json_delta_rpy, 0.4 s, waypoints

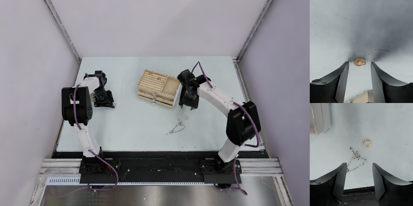R 295 -149 113, 28 -5 -96, -23 -97 -2, 45. L 369 292 18, 0 3 -100, 98 18 0, 37. Camera -181 14 952, 51 1 -86, 0 -100 -1

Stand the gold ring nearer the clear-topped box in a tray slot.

{"right": {"position": {"x": -16.7, "y": -10.3, "z": -70.2}, "rotation": {"roll": -0.3, "pitch": 2.6, "yaw": 0.8}, "grip": 0.53}, "left": {"rotation": {"roll": 0.0, "pitch": 0.0, "yaw": 0.1}, "grip": 0.44}}
